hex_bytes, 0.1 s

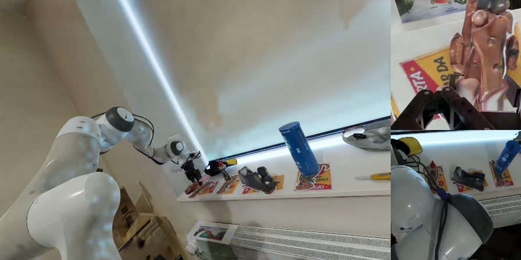R -161 354 987, 1 100 -5, -61 4 79, 62. Camera 400, -2 4 100, 89 45 0

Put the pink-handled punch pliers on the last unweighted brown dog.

7FE8028307FC80580AC06
